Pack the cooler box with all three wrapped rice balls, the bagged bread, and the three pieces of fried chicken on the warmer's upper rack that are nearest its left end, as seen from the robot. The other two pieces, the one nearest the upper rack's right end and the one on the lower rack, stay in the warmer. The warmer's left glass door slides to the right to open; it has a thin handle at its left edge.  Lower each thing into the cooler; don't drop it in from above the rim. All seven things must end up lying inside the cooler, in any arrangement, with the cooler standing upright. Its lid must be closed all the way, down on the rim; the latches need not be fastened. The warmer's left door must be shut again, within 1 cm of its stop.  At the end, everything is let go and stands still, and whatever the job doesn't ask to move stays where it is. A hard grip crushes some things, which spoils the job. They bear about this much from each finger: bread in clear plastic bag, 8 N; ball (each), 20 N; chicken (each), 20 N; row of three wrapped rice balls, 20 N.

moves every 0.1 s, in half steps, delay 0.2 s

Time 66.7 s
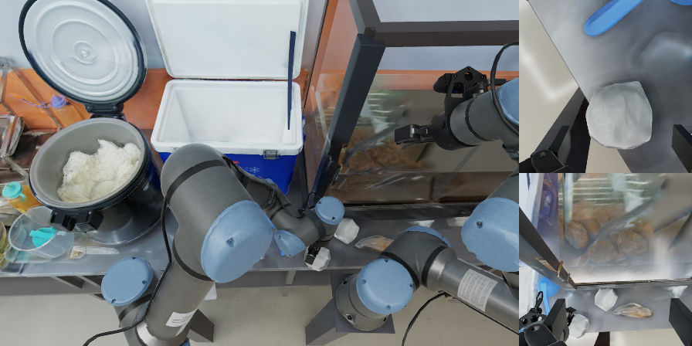C557 R585640361499587549600503498088 L545767341500600500545500589087

L508512499
L500502498
hold
hold
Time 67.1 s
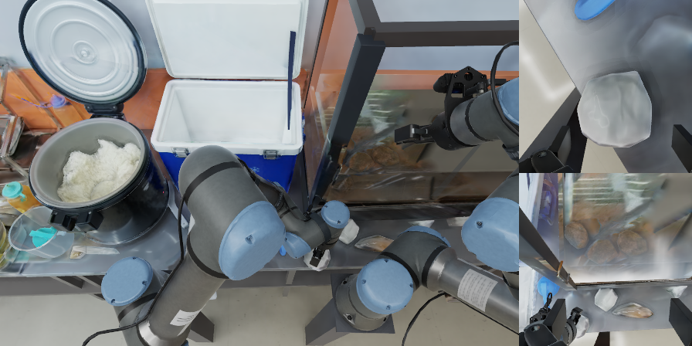C557 R585640361499587549600503498088 L548771341500600500545500589087

L500524496498498500500
L500546494498496500500
L500564496
L500562498
L500556500
L500548500
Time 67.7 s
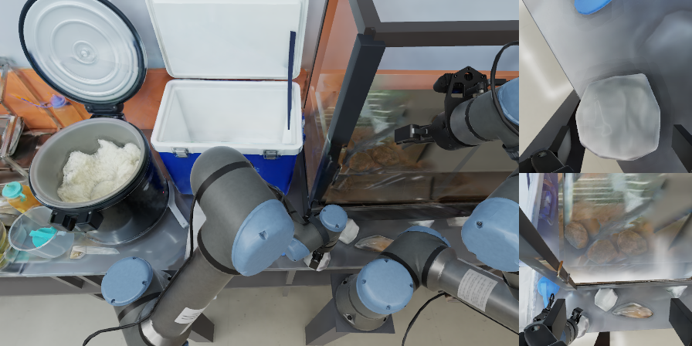C557 R585640361499587549600503498088 L548779341500600500543500590087

L500534500
L500526500
L500512500500500500478
L500506498500500500478
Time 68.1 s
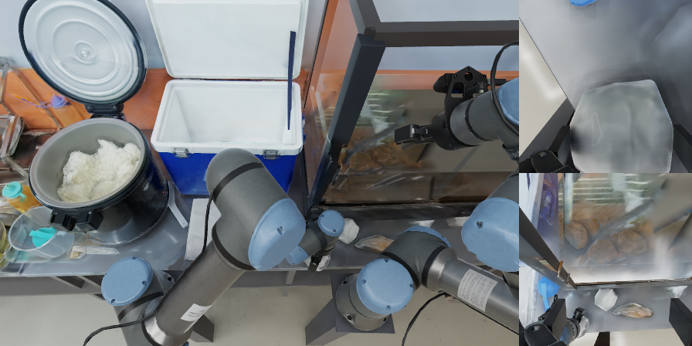C557 R585640361499587549600503498088 L548787341500600500543501590087

L500500498500500500480
L500500498500500500495
hold
L498502500
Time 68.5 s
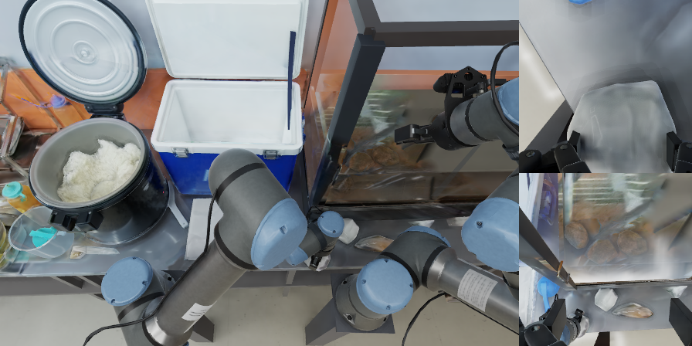C557 R585640361499587549600503498088 L548788341500600500543500590066

L498502500
L498500500
hold
hold
L500500500
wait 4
L500476500
L500454500
L502422500
L502412502
L502418502
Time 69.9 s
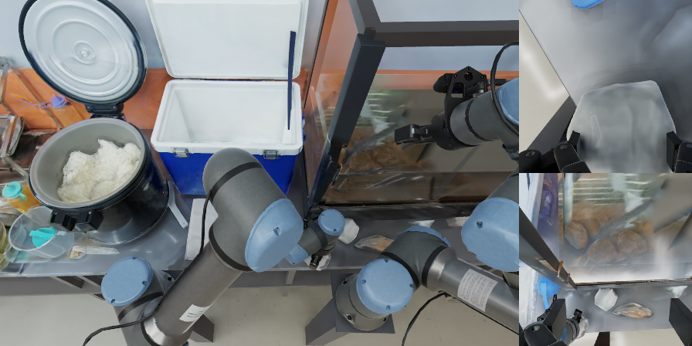C557 R585640361499587549600503498088 L548785340499600499544501590066

L500436500
L500468500
L500486500
hold
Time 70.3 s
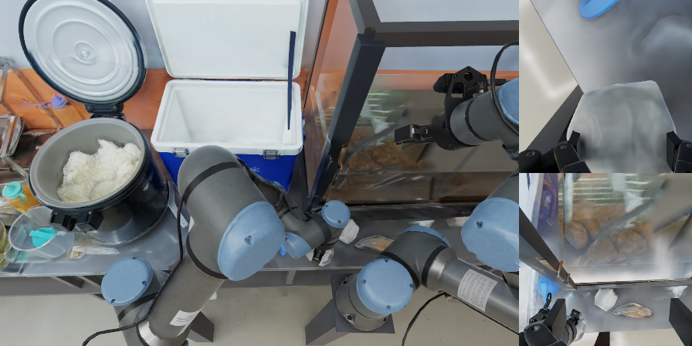C557 R585640361499587549600503498088 L548771341500600499543501590066

hold
L484482501
L466464501500502500500
L438430503500506500500
L422412504502508500500
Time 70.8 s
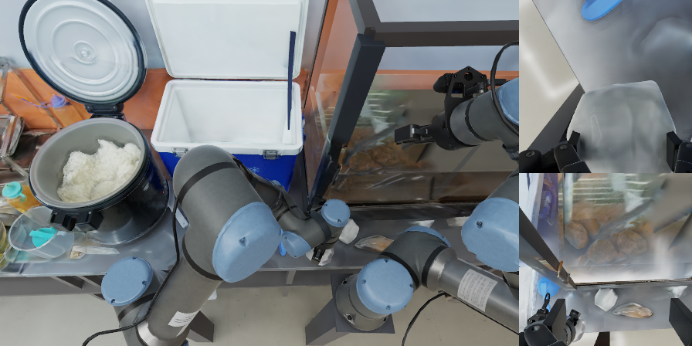C557 R585640361499587549600503498088 L546768340500600499544501590066

L402388508502510498500
L394382510500510498500
L391374523500514500500
L396378532500516500500
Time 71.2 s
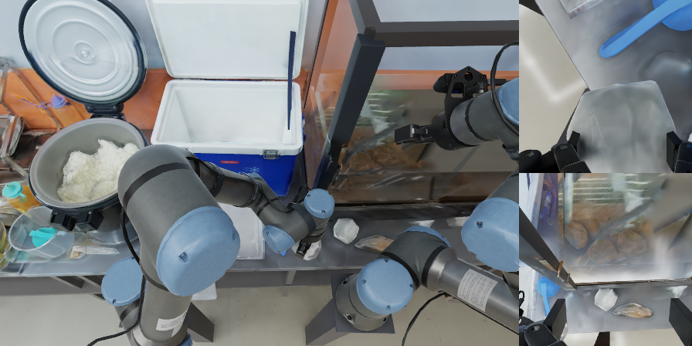C557 R585640361499587549600503498088 L532752341500600500548500588066

L402378552502522500500
L405382564500524498500
L410382577500528500500
L412382583500528500500
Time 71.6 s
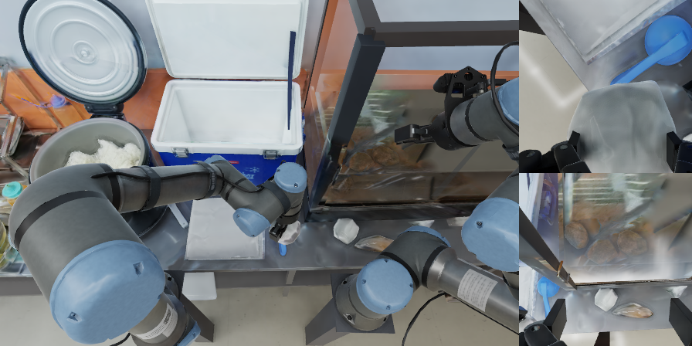C557 R585640361499587549600503498088 L513730347500600500558500582066

L417384587502530500500
L417386589502530500500
L417388593500532500500
L417390597500532500500
